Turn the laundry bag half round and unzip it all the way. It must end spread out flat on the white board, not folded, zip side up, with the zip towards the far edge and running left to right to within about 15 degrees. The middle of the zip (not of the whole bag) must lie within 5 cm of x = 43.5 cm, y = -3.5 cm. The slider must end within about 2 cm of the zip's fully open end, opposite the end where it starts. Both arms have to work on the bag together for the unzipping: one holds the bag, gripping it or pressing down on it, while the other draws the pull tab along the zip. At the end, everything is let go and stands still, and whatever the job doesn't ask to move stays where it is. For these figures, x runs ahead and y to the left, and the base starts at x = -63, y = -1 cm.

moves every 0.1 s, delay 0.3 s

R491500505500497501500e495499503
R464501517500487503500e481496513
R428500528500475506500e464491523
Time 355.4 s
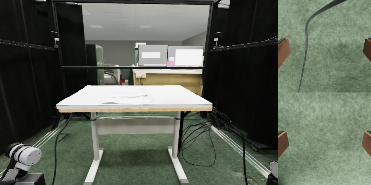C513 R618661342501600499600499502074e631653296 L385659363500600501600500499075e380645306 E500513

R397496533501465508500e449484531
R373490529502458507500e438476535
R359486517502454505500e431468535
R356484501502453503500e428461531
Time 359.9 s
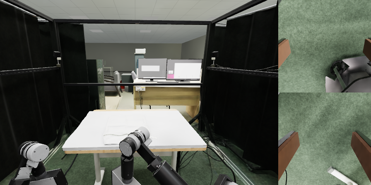C513 R493643347498600500433498574052e561611321 L417654361524597500597476500075e401645307 E500513

R502464502501484502500 L515461498500500497500e501470506
R499476501499491499500 L508475500
R500477502500491499500 L509474500500500498500
R499480502500492498500 L507479499
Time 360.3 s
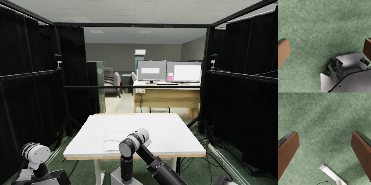C513 R493645348499600501423499563052e561611321 L421655361527596500596473500074e401646306 E500513

R499476502499491498500 L510474501500500498500
R502464502500484501500 L515460498500500497500e504469507
R499476502500490499500 L510473500e494476500
R500477501500490500500 L509473500500500498500
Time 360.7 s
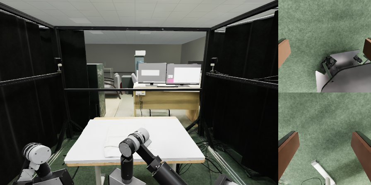C513 R493645348499600500413499549052e561611321 L425654361530595500595470500074e403646306 E500513

R500480501499492498500 L507479499
R500476502500491500500 L510473500500500498500
R500480501500492498500 L507479498
R499476502500491498500 L509473500500500497500e494476501
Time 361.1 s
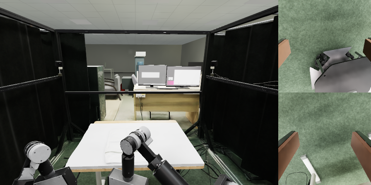C513 R493644349498600500405498532052e561611321 L430652361534594501594466500074e404645307 E500513

R502465503501484502500 L514458498500500496500e499469508
R499476502499491499500 L509472500
R500477502500491500500 L510472500500500498500
R499480501499491498500 L507479499
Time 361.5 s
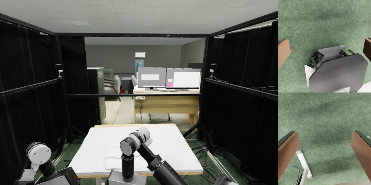C513 R493644350498600501401498516052e561611321 L435650361538593500593462501074e404646307 E500513

R500476502500490499500 L510472501500500498500e495475501
R499480501500492498500 L507478499e490478499
R499476502499491498500 L508472500500500498500
R500481501499492499500 L507478498
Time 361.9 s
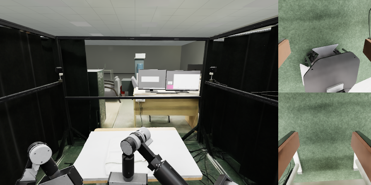C513 R494645351498600500400498501052e561611321 L439649361541591501591459501074e405645307 E500513

R499493500 L502492500
R500497500e500505500 Le499502504
Re499509500 Le500505506
Re499511500 Le503505507
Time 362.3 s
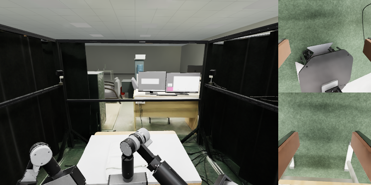C513 R493647352499600499400499490052e561611321 L442650361543590500590457501074e404646307 E500513

Re499512500 Le504506507
Re499512500 Le503507507
Re499512500 Le503507507
Re499512500 Le504507507
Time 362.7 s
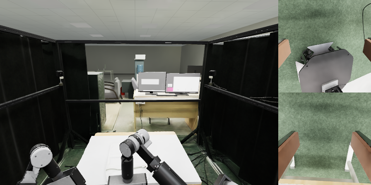C513 R493649352500600499400500490052e561611321 L442651360543590500590457501074e403646306 E500513

Re499512500 Le504507507
E500734
E500734
E500687
E500617
E500546
E500508
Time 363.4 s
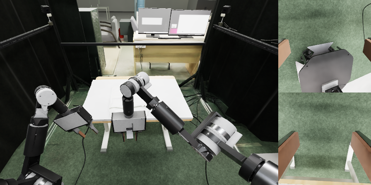C544 R494643347500600499400500491052e561606316 L442646356543590500590457501074e403641302 E500540

hold
hold
B505501499
B510502499
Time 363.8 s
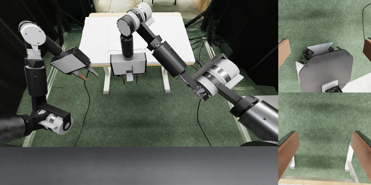C560 R494640346500600499400500491052e562602315 L442642356543590500590457500074e403637301 E500560

B515503499
B518504500
B519504500
B520504500
B520504500
B520504500
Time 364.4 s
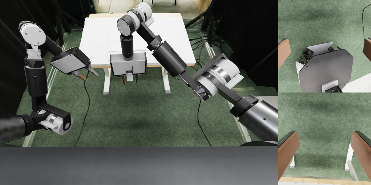C560 R494640346500600499400500491052e562602315 L442642356543590500590457500074e403637301 E500560

B520504500
B520504500
B519504500
B519504500
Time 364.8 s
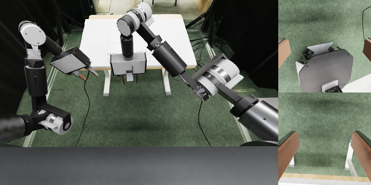C560 R494640346500600499400500491052e562602315 L442642356543590500590457500074e403637301 E500560

B519505500
B520505500
B520505500
B520504500
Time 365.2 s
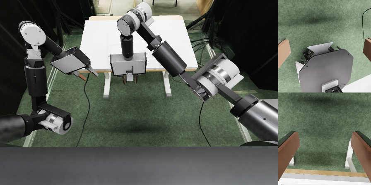C560 R494640346500600499400500491052e562602315 L442642356543590500590457500074e403637301 E500560

B520504500
B520504500
B520504500
B520504500
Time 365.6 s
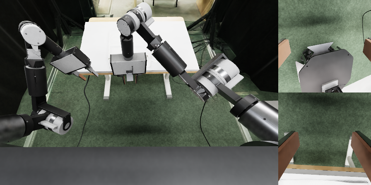C560 R494640346500600499400500491052e562602315 L442642356543590500590457500074e403637301 E500560

B520504500
B519505500
B519505500
B519505500
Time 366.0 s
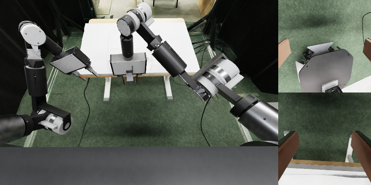C560 R494640346500600499400500491052e562602315 L442642356543590500590457500074e403637301 E500560

B520504500
B520504500
B520504500
B520504500
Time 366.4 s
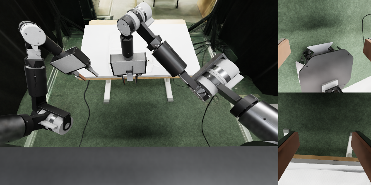C560 R494640346500600499400500491052e562602315 L442642356543590500590457500074e403637301 E500560

B520504500
B520504500
B520504500
B519505500
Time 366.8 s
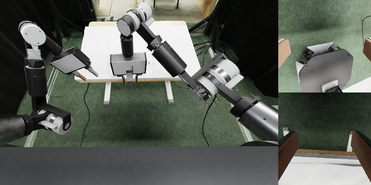C560 R494640346500600499400500491052e562602315 L442642356543590500590457500074e403637301 E500560

B519505500
B519505500
B520504500
B520504500
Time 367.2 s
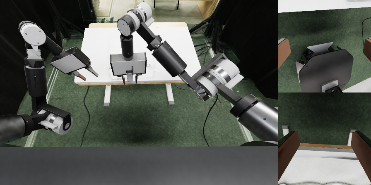C560 R494640346500600499400500491052e562602315 L442642356543590500590457500074e403637301 E500560

B520504500
B520504500
B520504500
B520504500
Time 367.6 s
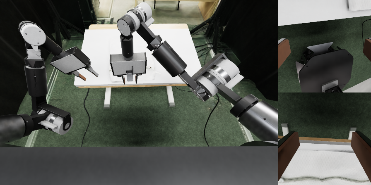C560 R494640346500600499400500491052e562602315 L442642356543590500590457500074e403637301 E500560

B520505500
B520505500
B519505500
B519504500
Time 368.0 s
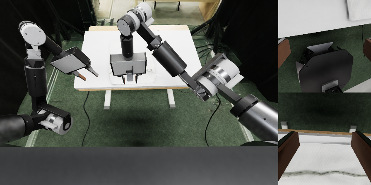C560 R494640346500600499400500491052e562602315 L442642356543590500590457500074e403637301 E500560

B519504500
B520504500
B520504500
B520504500
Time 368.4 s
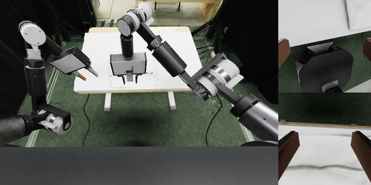C560 R494640346500600499400500491052e562602315 L442642356543590500590457500074e403637301 E500560

B520504500
B520505500
B520505500
B520505500
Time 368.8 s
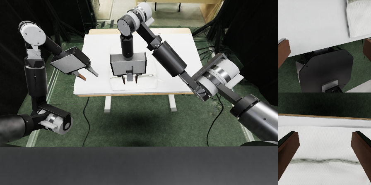C560 R494640346500600499400500491052e562602315 L442642356543590500590457500074e403637301 E500560

B519504500
B519504500
B519504500
B520504500
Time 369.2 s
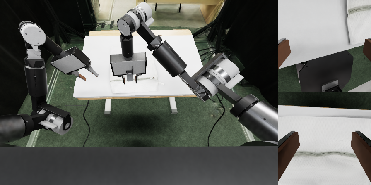C560 R494640346500600499400500491052e562602315 L442642356543590500590457500074e403637301 E500560

B520504500
B520504500
B520505500
B520505500
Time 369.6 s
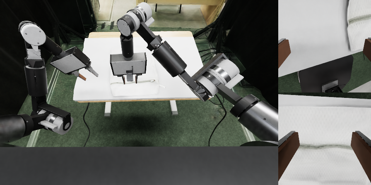C560 R494640346500600499400500491052e562602315 L442642356543590500590457500074e403637301 E500560

B520505500
B520504500
B520504500
B519504500
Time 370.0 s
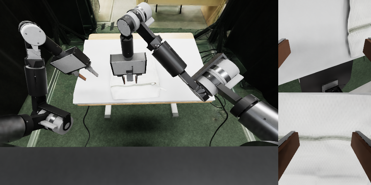C560 R494640346500600499400500491052e562602315 L442642356543590500590457500074e403637301 E500560

B519504500
B519504500
B520504500
B520505500
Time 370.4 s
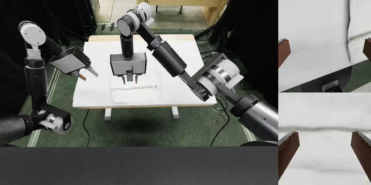C560 R494640346500600499400500491052e562602315 L442642356543590500590457500074e403637301 E500560

B520505500
B520505500
B520504500
B520504500
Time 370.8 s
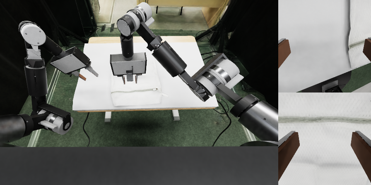C560 R494640346500600499400500491052e562602315 L442642356543590500590457500074e403637301 E500560

B519504500
B519504500
B519504500
B520504500
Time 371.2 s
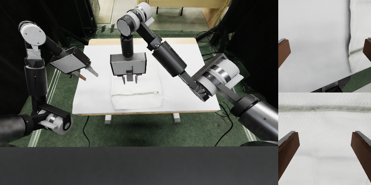C560 R494640346500600499400500491052e562602315 L442642356543590500590457500074e403637301 E500560

B520505500
B520505500
B520505500
B520504500
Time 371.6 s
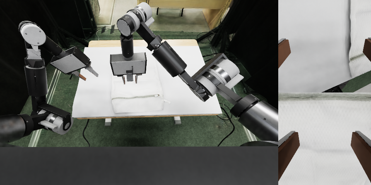C560 R494640346500600499400500491052e562602315 L442642356543590500590457500074e403637301 E500560

B520504500
B520504500
B519504500
B519504500
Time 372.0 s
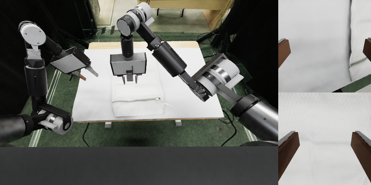C560 R494640346500600499400500491052e562602315 L442642356543590500590457500074e403637301 E500560

B519504500
B520504500
B520505500
B520505500
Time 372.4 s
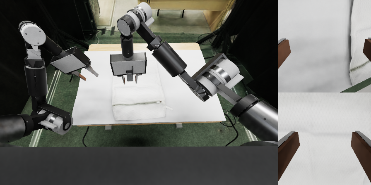C560 R494640346500600499400500491052e562602315 L442642356543590500590457500074e403637301 E500560

B520505500
B515504500
B510502500
B505502500
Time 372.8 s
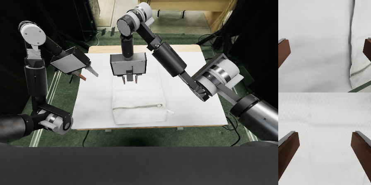C560 R494640346500600499400500491052e562602315 L442642356543590500590457500074e403637301 E500560

hold
hold
hold
R503505500
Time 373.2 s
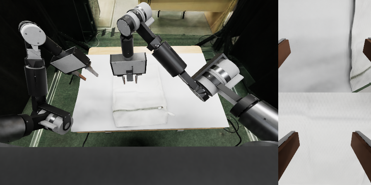C560 R494640346500600499400500491052e562602315 L442642356543590500590457500074e403637301 E500560

R506510500
R506512501
R506512501
R507512500
R506512500
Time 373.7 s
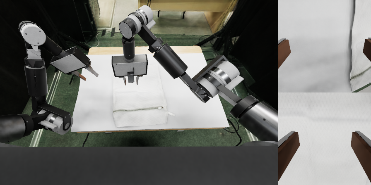C560 R495642346500600499400500491052e563604315 L442642356543590500590457500074e403637301 E500560

R505510501e502511493
R504506501e499508494
R503506499
R504507500
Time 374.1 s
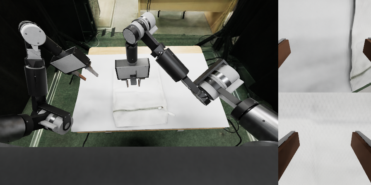C560 R498648347500600499400500491052e566609314 L442642356543590500590457500074e403637301 E500560

R504507500
R504507500
R503506501
R503505501
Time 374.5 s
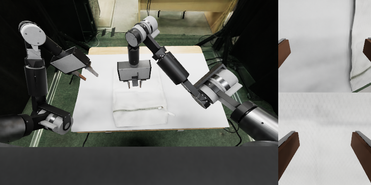C560 R500651347500600499400500491052e566612312 L442642356543590500590457500074e403637301 E500560

R503504500
R502504500
R502504500
R502503500501501500500
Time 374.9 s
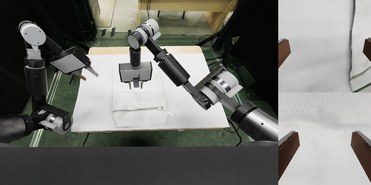C560 R501653347500600499400500491052e568614312 L442642356543590500590457500074e403637301 E500560

R502503500
R502503500
R501502501
R501502501
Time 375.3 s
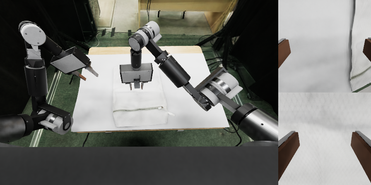C560 R502655347500600500400500492052e569615311 L442642356543590500590457500074e403637301 E500560

R502502500
R502502500
Re498503496
R501501500e497502496
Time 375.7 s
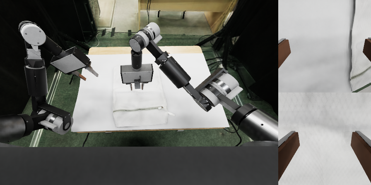C560 R502656347500600500400500492052e569616311 L442642356543590500590457500074e403637301 E500560

R500502499
R501502500
R501502500
R501501500
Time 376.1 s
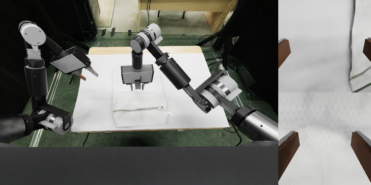C560 R503657347500600500400500492052e569617310 L442642356543590500590457500074e403637301 E500560

R502501500
R501502500
R500501500
hold
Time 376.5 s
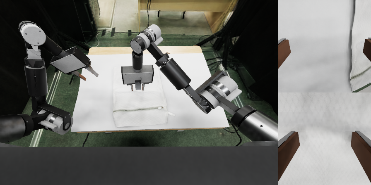C560 R503658347500600500400500492052e569618309 L442642356543590500590457500074e403637301 E500560

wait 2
R500500500
R500501500
R500501500
R501502500
R500502501
R500501500
R500501500
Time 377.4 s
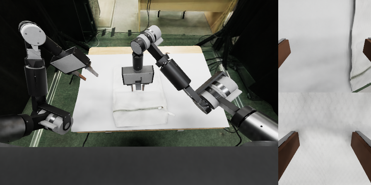C560 R503659347500600500400500492052e570618309 L442642356543590500590457500074e403637301 E500560

R500502500
hold
R500501500
R500502500
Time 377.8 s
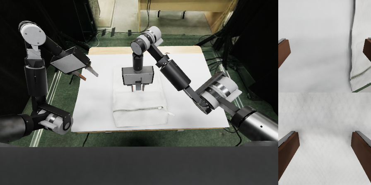C560 R503660347500600500400500492052e570618309 L442642356543590500590457500074e403637301 E500560

hold
R500501500
R500502500
hold
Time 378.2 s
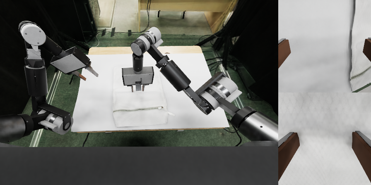C560 R503660347500600500400500492052e570619309 L442642356543590500590457500074e403637301 E500560

R500501500
R500502500
hold
R500501500
